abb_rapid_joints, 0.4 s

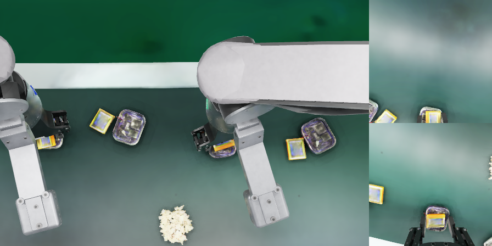R joints 96 24 -125 -103 -17 -27 54, 325 -67 26, -1 0 -100, -30 95 0, 38. L joints -97 49 128 -110 13 -12 -58, 329 190 25, -1 -1 -100, -27 96 0, 33. Camera 149 0 857, 23 -1 -97, 0 -100 1
T_ROB_R: MoveAbsJ [96.3,24.5,-124.6,-102.8,-17.2,-26.7,54.1], vmax, fine, tool0;
T_ROB_R: g_MoveTo 37.8;
T_ROB_L: MoveAbsJ [-97.4,48.7,127.5,-109.7,13.0,-12.3,-58.3], vmax, fine, tool0;
T_ROB_L: g_MoveTo 32.8;

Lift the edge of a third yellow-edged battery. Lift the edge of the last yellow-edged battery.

T_ROB_R: MoveAbsJ [96.3,24.4,-124.8,-102.7,-17.2,-26.5,54.1], vmax, fine, tool0;
T_ROB_R: g_MoveTo 37.3;
T_ROB_L: MoveAbsJ [-97.1,48.7,127.5,-109.5,13.1,-11.9,-58.4], vmax, fine, tool0;
T_ROB_L: g_MoveTo 32.1;
